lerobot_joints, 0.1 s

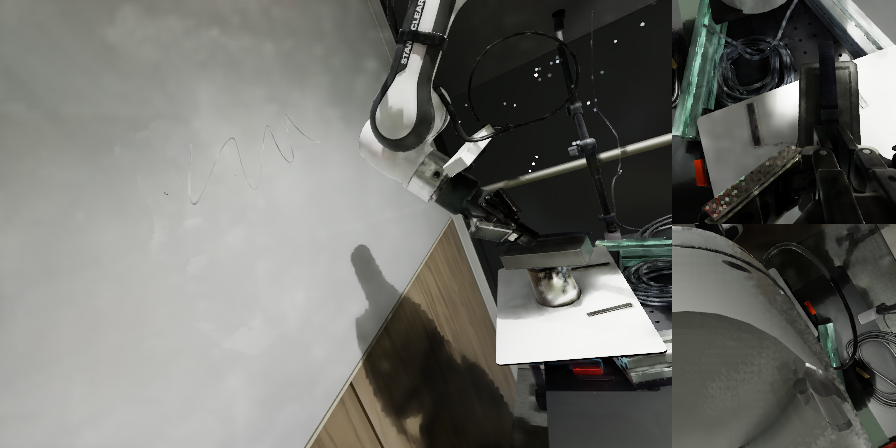R joints -10 4 12 -138 2 105 16, 310 23 177, -61 4 -79, 22 97 -13, 12. Camera 218 609 435, 60 -78 -18, -76 -49 -42
{"j1.pos": -10.4, "j2.pos": 4.0, "j3.pos": 12.1, "j4.pos": -138.3, "j5.pos": 1.7, "j6.pos": 105.2, "j7.pos": 15.8, "grip.pos": 13}

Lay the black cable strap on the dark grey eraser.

{"j1.pos": -10.5, "j2.pos": 4.0, "j3.pos": 12.4, "j4.pos": -138.3, "j5.pos": 1.7, "j6.pos": 104.8, "j7.pos": 16.4, "grip.pos": 0}
